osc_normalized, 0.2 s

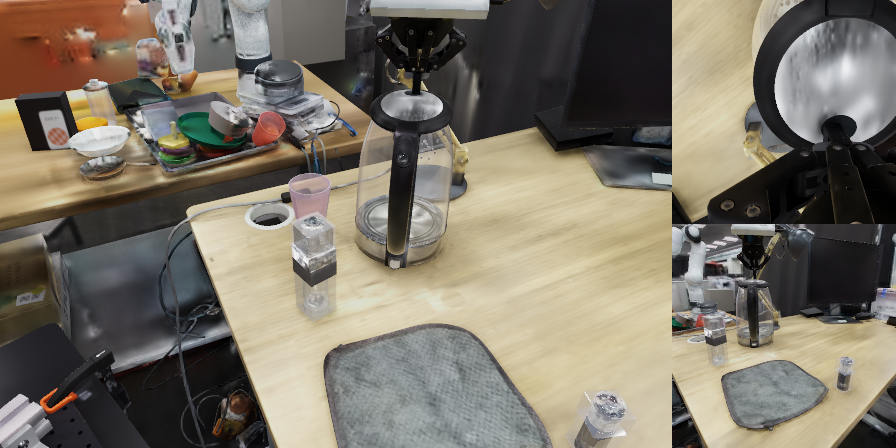R 705 -6 266, 19 11 -98, -55 83 -1, 0. Camera 106 -415 511, 59 57 -57, 69 -72 0

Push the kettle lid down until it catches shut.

[-0.009, -0.005, -0.058, -0.009, -0.003, -0.004, 0.99]
